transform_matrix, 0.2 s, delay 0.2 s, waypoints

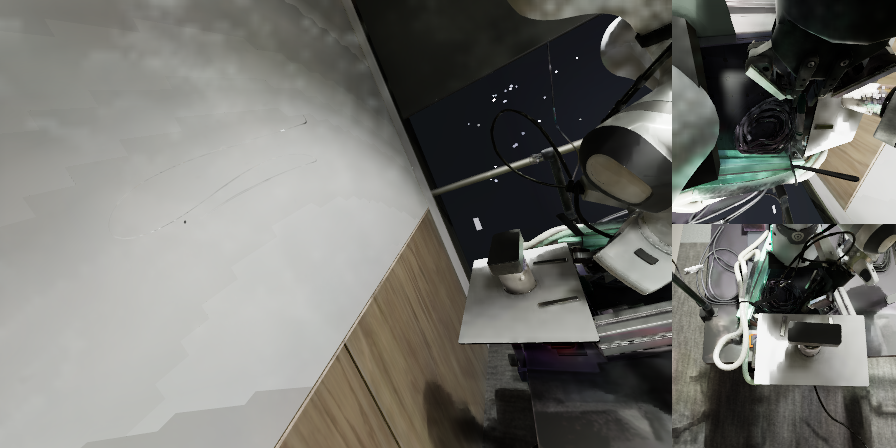R 194 22 54, 38 -64 -67, 91 12 40, 25. Camera 238 599 437, 60 -78 -17, -76 -48 -45
matrix: 0.175 0.909 0.378 0.194 0.761 0.119 -0.637 0.022 -0.624 0.399 -0.671 0.054; gripper: 0.025

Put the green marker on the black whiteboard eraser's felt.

matrix: 0.182 0.910 0.372 0.205 0.756 0.112 -0.645 0.017 -0.628 0.399 -0.668 0.040
